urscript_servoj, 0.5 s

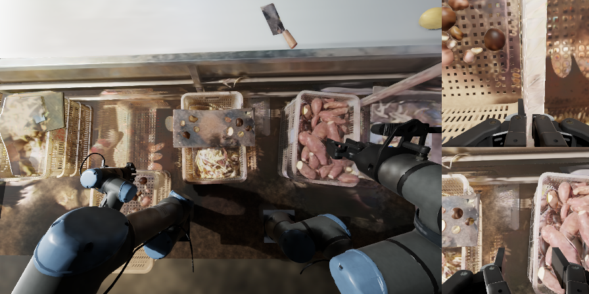R joints -73 -55 -113 -75 83 15, 379 -332 690, 46 0 -89, 0 -100 -1, 50. L joints -26 -98 -146 -27 90 -23, 266 513 254, 1 -1 -100, 100 -5 1, 6. Camera 308 3 1171, 12 3 -99, 0 -100 -3
servoj([-1.2770, -0.9568, -1.9705, -1.3175, 1.4453, 0.2566]) # right
rq_move(109) # right
servoj([-0.4503, -1.7019, -2.5449, -0.4626, 1.5637, -0.4087]) # left
rq_move(237) # left

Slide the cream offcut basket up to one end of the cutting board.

servoj([-0.5353, -1.7480, -2.4829, -0.4680, 1.5550, -0.4940]) # left
rq_move(255) # left
